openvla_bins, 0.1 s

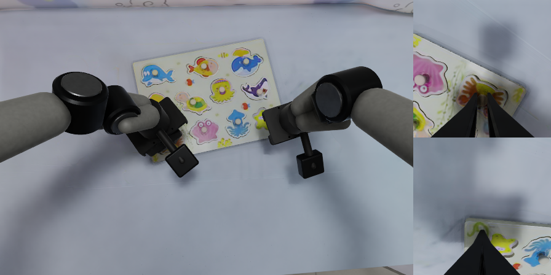R 156 -23 622, -6 12 99, -95 30 -10, 0. L -77 9 596, 18 36 92, -78 61 -9, 12. Camera 620, 6 -14 -99

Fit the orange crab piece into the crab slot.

128 128 128 128 128 128 0 127 129 127 123 128 128 14
